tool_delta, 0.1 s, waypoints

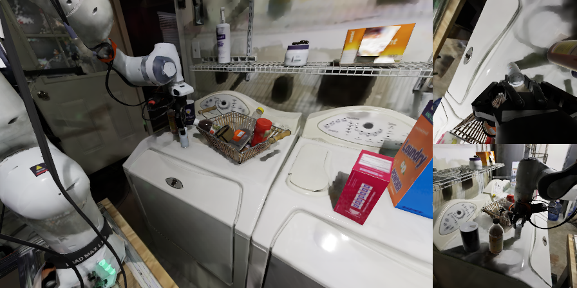R -164 339 704, 7 100 -1, -6 1 100, 41. Camera 423, -2 51 86, 100 4 0

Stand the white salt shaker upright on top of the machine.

R503495504499499502460
